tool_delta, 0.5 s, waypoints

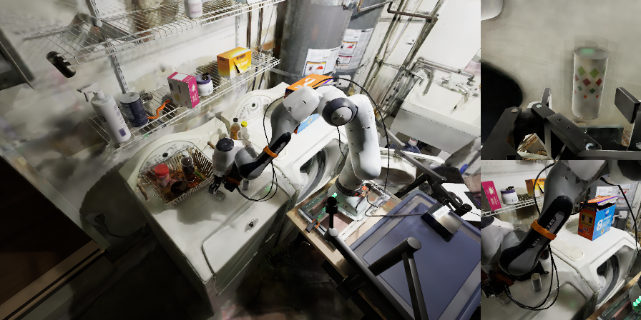R -88 943 665, -13 99 9, -53 1 -85, 72. Camera 988, 2 74 67, 100 -2 0

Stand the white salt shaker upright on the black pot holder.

R496516540498503498499
